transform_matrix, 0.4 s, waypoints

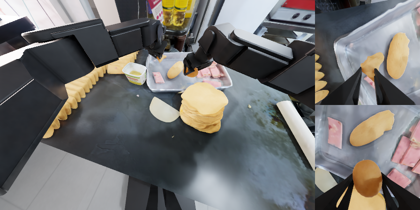R 581 -141 100, 23 12 -97, 43 -90 -1, 60. L 726 16 84, 35 -18 -92, -45 -89 0, 27. Base. Camera 218 25 395, 50 0 -87, 0 -100 0
right matrix: 0.874 0.429 0.231 0.581 0.413 -0.904 0.116 -0.141 0.258 -0.006 -0.966 0.100; gripper: 0.060
left matrix: 0.821 -0.450 0.352 0.726 -0.412 -0.893 -0.182 0.016 0.396 0.005 -0.918 0.084; gripper: 0.027
base: 0.000 0.000 0.000

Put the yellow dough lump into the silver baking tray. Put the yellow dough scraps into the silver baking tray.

right matrix: 0.901 0.394 0.179 0.598 0.384 -0.919 0.091 -0.140 0.200 -0.013 -0.980 0.029; gripper: 0.056
left matrix: 0.851 -0.379 0.363 0.759 -0.345 -0.925 -0.157 0.014 0.395 0.008 -0.918 0.045; gripper: 0.023
base: 0.000 0.000 -0.001
